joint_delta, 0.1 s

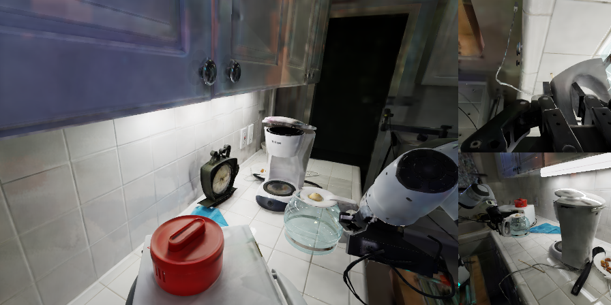R joints 17 -33 4 -161 -38 111 127, 312 -32 129, 4 -61 -79, 100 6 0, 21. Camera 435 564 523, 38 -86 -34, -91 -41 3

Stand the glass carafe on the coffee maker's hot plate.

R469554480540476517499479
